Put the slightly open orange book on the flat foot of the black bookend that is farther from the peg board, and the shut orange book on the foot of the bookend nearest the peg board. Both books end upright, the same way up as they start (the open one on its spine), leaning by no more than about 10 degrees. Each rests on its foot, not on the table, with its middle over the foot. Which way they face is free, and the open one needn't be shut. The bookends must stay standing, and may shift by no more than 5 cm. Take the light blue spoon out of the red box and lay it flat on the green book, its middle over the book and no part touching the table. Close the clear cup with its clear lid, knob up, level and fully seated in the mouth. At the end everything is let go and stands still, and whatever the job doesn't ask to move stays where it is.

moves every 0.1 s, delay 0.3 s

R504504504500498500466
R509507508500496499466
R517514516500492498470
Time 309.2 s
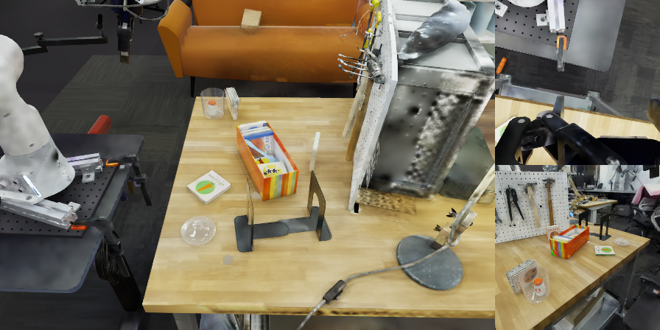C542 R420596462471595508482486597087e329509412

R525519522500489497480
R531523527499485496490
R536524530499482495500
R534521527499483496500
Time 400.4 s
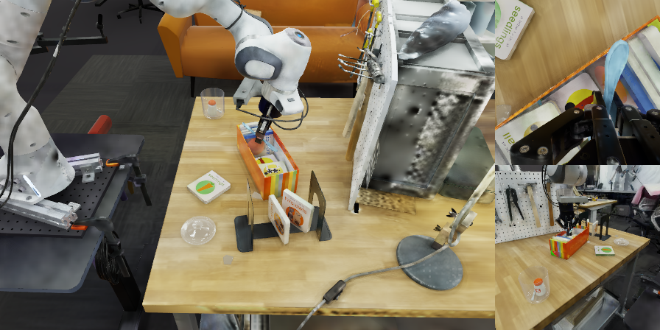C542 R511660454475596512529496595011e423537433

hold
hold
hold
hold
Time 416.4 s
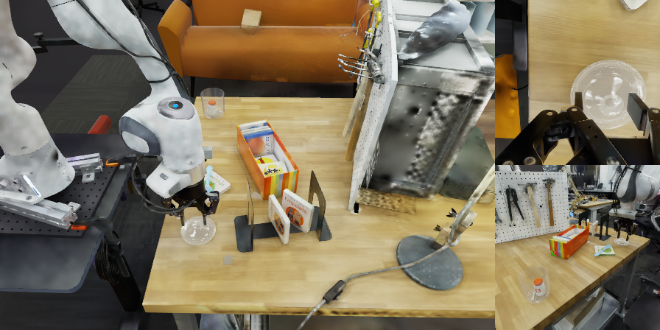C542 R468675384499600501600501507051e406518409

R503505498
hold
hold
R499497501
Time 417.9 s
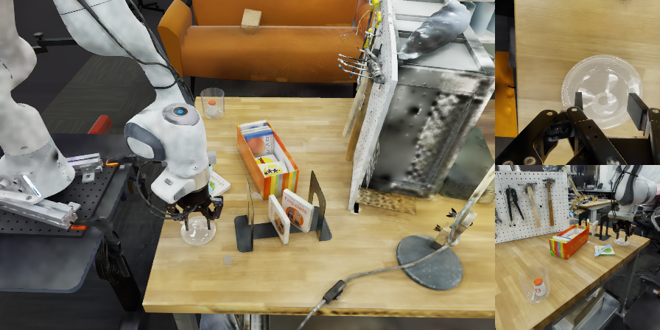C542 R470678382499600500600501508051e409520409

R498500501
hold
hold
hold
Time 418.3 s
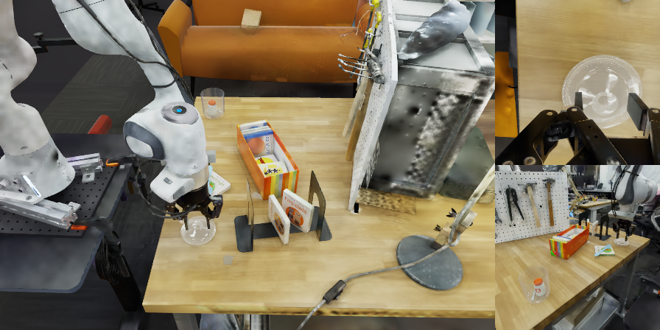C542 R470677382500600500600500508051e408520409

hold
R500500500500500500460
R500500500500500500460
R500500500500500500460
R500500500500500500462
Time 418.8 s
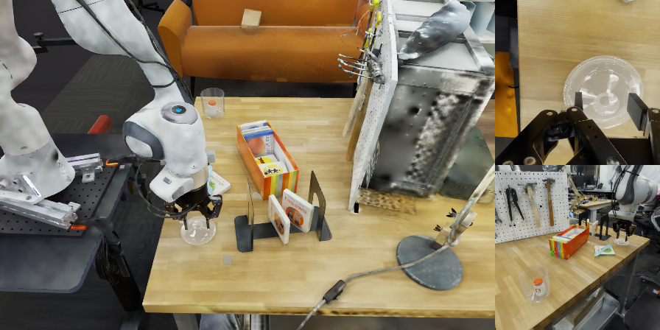C542 R470677382500600500600500508049e408520409

R500500500500500500472
R500500500500500500474
R500500500500500500474
R500500500500500500474
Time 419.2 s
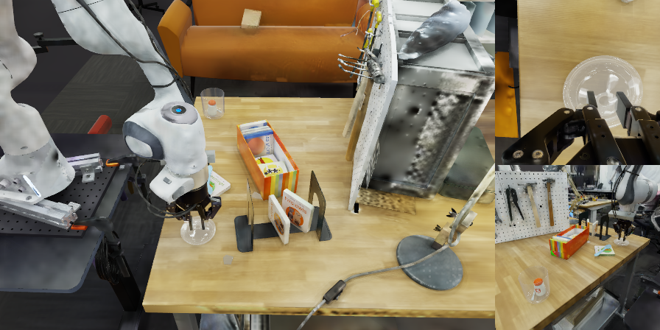C542 R470677382500600500600500508026e408520409

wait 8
R498494501
R496488501
R496476501
R496466501
R496462501
R496462501
R495473500
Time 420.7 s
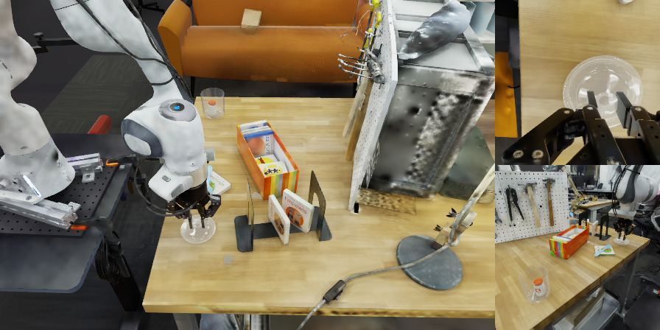C542 R470675383501600500600499507026e406518409

R494484500
R494493499
R494498499498501503490
R495500498498501503490
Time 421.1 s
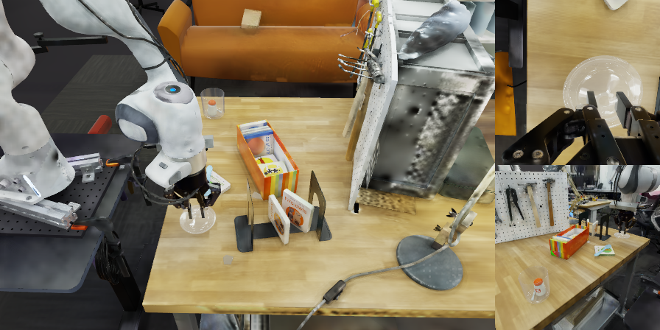C542 R470665383502600501600498508026e399514410

R496500498498501502490
R498499498
hold
hold
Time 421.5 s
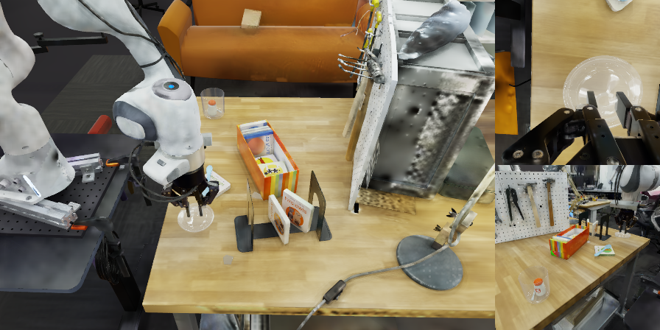C542 R469664383500600500600500508026e397513410

hold
hold
hold
hold
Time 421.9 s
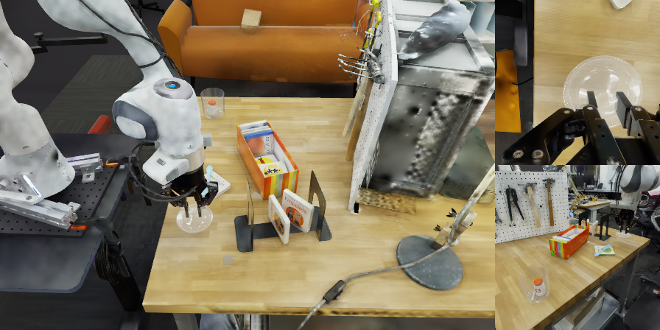C542 R469664383500600500600500508026e397513411

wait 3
R500499508500498500490
R500499515500496500490
R500497528500493500490
R499495538501490500490
R499494546501487500490
R498493550501485500490
R498493546500485500490
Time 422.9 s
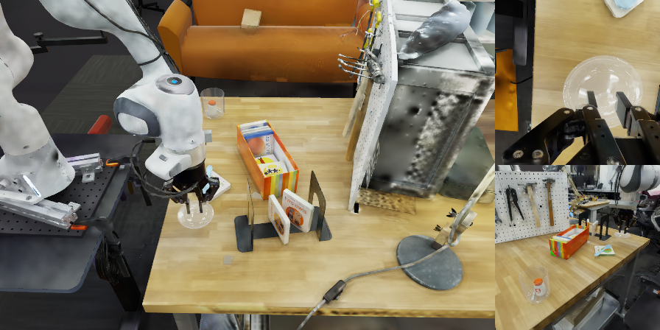C542 R469664388500600499599501513026e396512412

R498493546500484500490
R498493546500483500490
R498493545501483500490
R498493546501481500490
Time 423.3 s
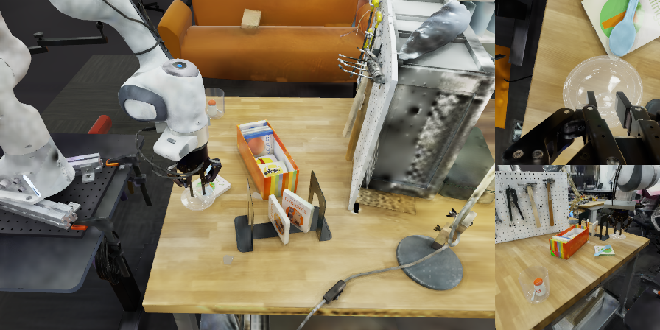C542 R469662400499600499596501527026e394511415

R498493547501479500490
R498494541501480499490
R498494542501479499490
R498494543501477500490
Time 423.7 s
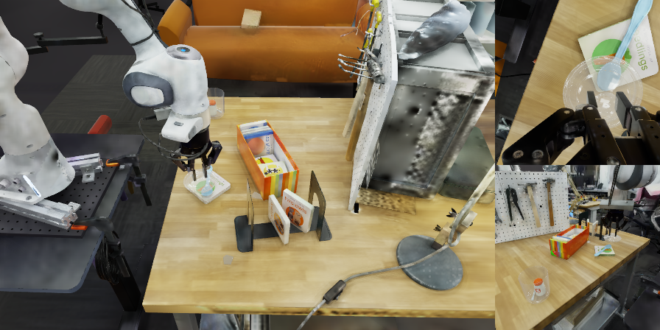C542 R469660414499600499591501542026e391510418

R498495537500480500490
R499494539500479500490
R501494542500477500490
R502495535501480500490
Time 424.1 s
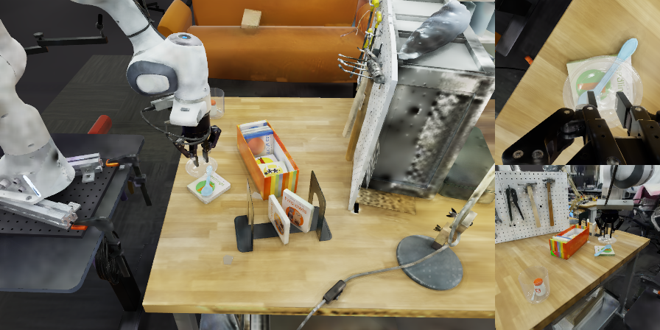C542 R469658427500600500581501559026e389509421

R503495539501479500490
R504494541501477500490
R504495535501481500490
R504495539501479500490
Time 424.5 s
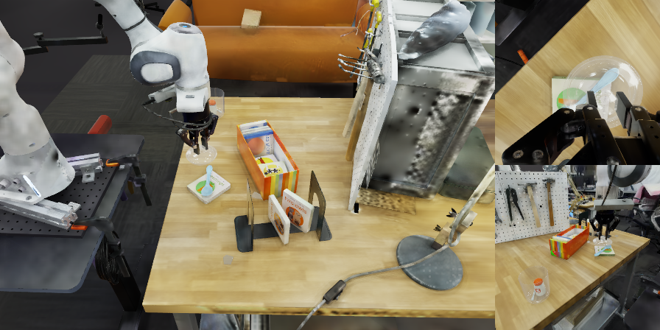C542 R467657438500600499568501574026e388508423

R504495542500477501490
R505496535500481501490
R505496540500479501490
R506497543501477500490
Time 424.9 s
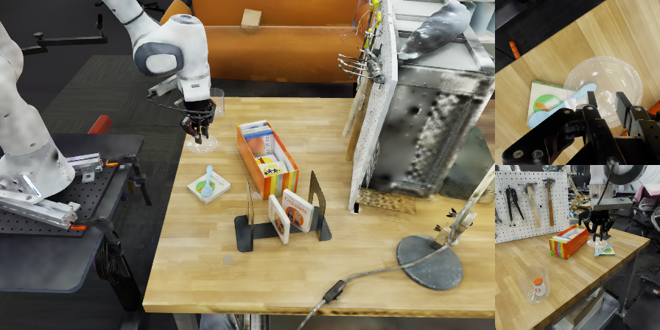C542 R467655449500600499552500585026e387508425

R506499537501481501490
R506500541501480501490
R506501544501478501490
R507503539501480501490
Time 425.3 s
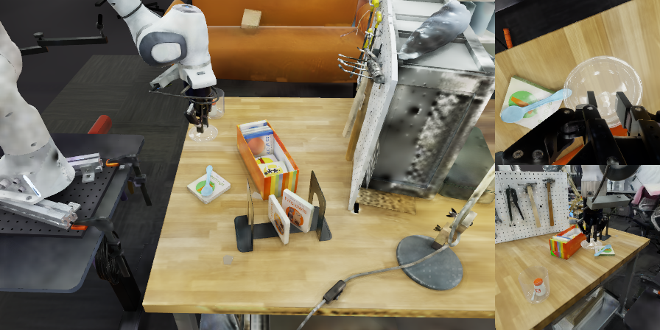C542 R467652460500600499535501594026e386508427

R507504544501479501490
R507504547500478502490
R507505542500480502490
R507505547501480502490
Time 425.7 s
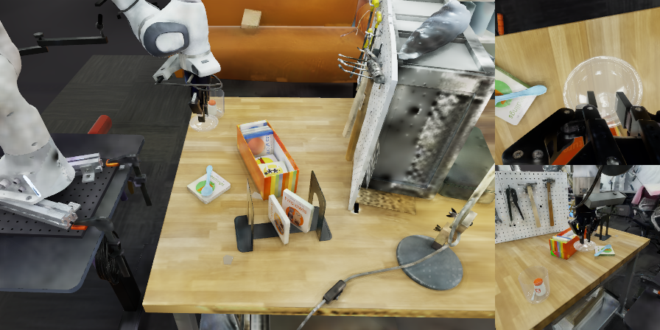C542 R466650471501600499515501599026e386509429

R507505549501478502490
R507505546501480502490
R507505549501480502490
R507504552501479502490
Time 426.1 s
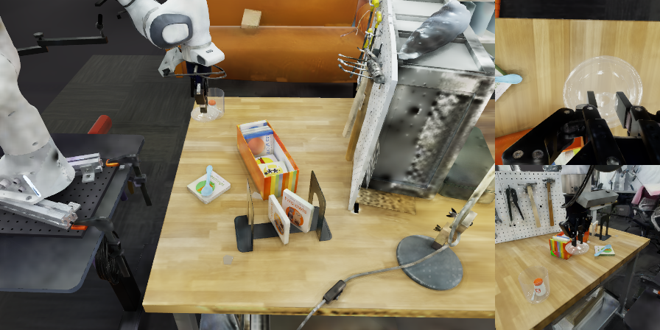C542 R466648481501600499498501600026e388510432

R507505551501480502490
R507505554501480502490
R506505556501480502490
R506505557502480502490
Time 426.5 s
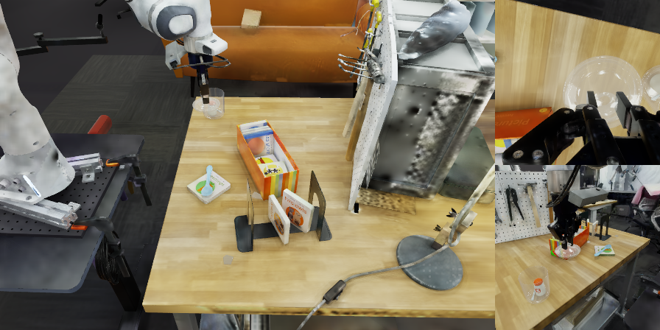C542 R466646494501600498477502597026e390512435

R506505555502481502490
R506506550502484502490
R506507543501487502490
R506508537501489503490
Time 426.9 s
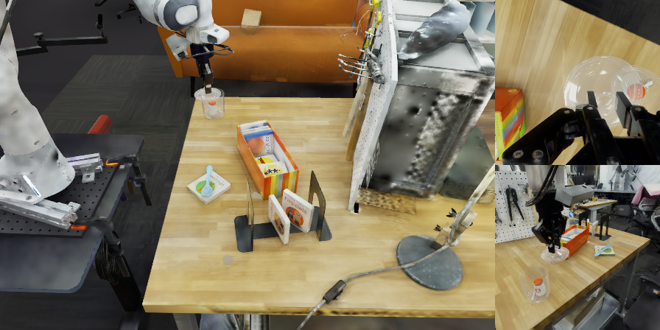C542 R466645506502600498462502593026e393514439

R505509532501491503490
R505509528502492503490
R504509525502493502490
R503509524502494502490
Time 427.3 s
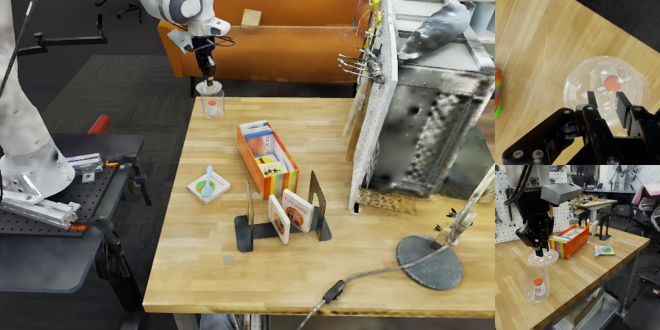C542 R467644516502600498451502587026e396516442

R503509523502494502490
R502509521501495502490
R502509520501495502490
R502509520502495502490
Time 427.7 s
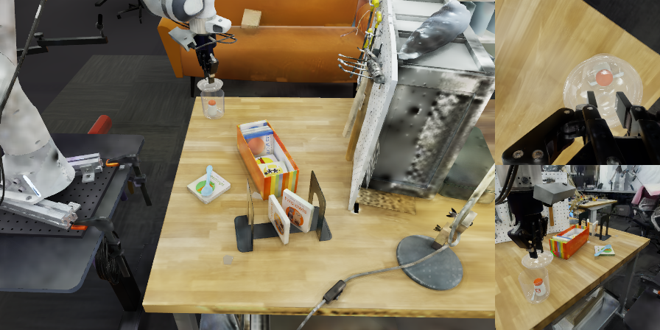C542 R467643520502600499448502585026e397518444

R502509518502496503490
R502509515502496503490
R502510513502497503490
R501510513502497502490
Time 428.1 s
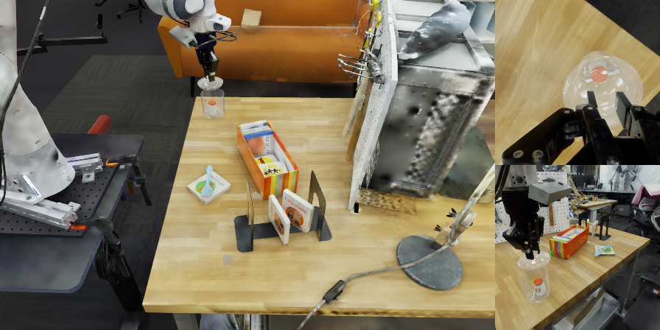C542 R467643522502600498446503584026e397518445

R501510512502497502490
R501510512502497502490
R501509511502498502490
R502507509
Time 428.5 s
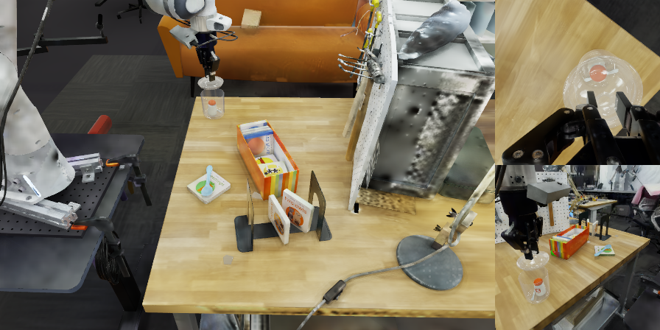C542 R467643523502600498446502584026e398519445

R502504505
R501500502
R500498500
R499497500
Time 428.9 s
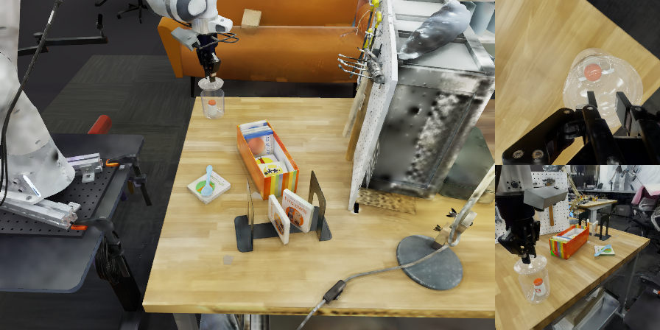C542 R467646525500600499444501583026e400521446

R498498500
R498498500
R498498499
R498498499
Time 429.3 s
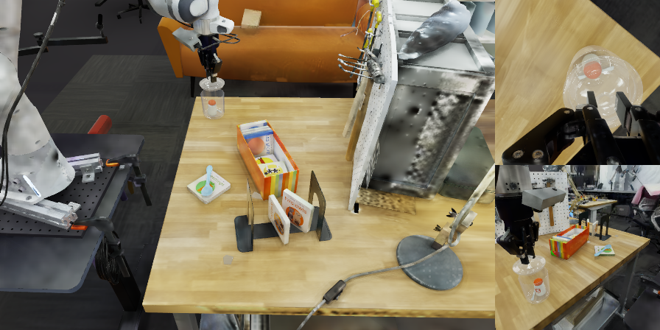C542 R468646526500600500444500583026e401521446

R499498499
R499498498
R499498498
R499498498
R499499498
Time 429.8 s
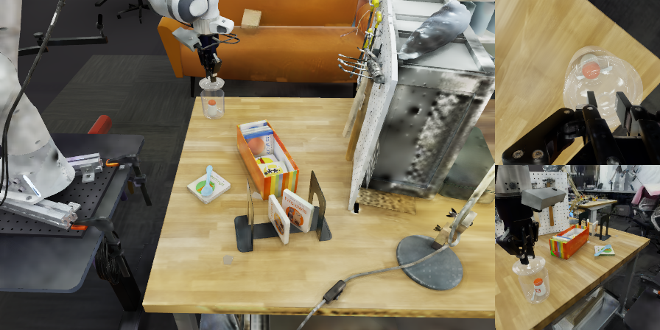C542 R468646526499600500444500583026e401521446

R499499498
R498500498
R498501498
R499501498
hold
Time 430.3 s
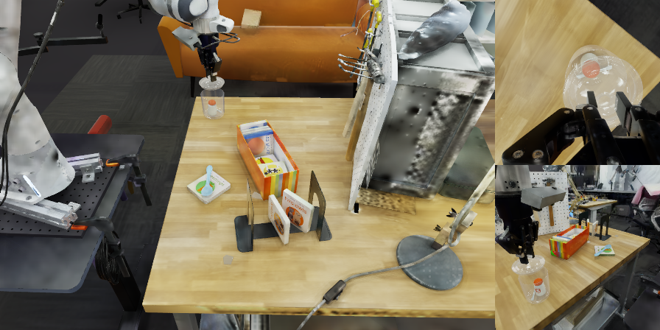C542 R468645526500600500444500583026e401521446

hold
hold
hold
R502508499
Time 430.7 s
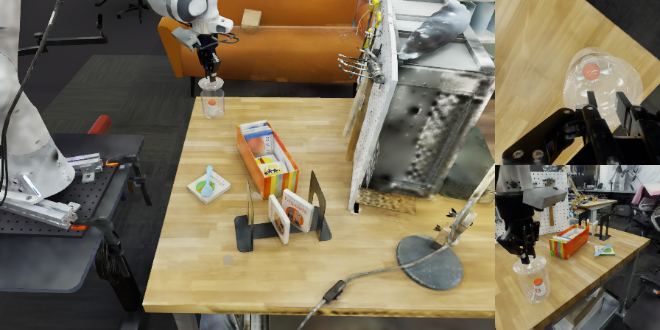C542 R467645526500600500444500583026e400521446

R503514498
R503516498
R503519500
R503519502
R503520504
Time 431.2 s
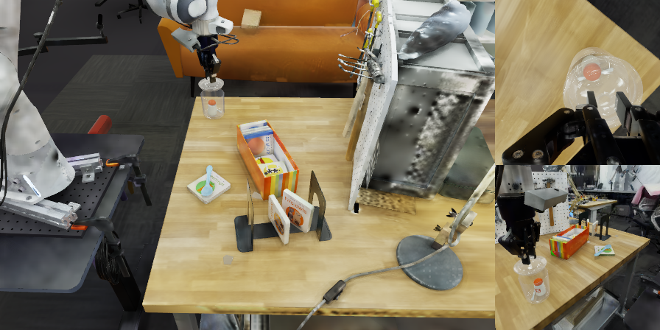C542 R467646525500600500444500583026e400521446

R504519504
R504518504
R505517504
R505517504
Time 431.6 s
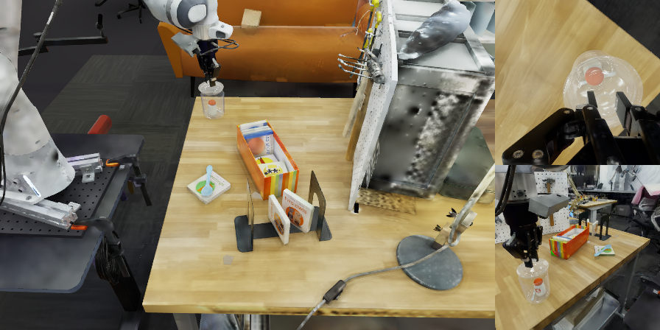C542 R467650524500600501444499583026e401522446

R504516504
R504513504
R504511504
R505509504
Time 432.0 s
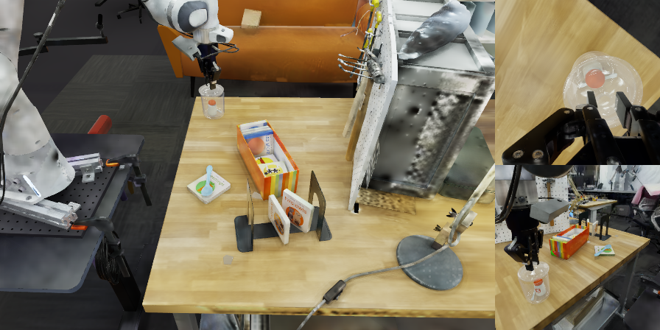C542 R467652524499600501445499583026e402523447

R505508504
R505508504
R505507504
R505507504
R504506504
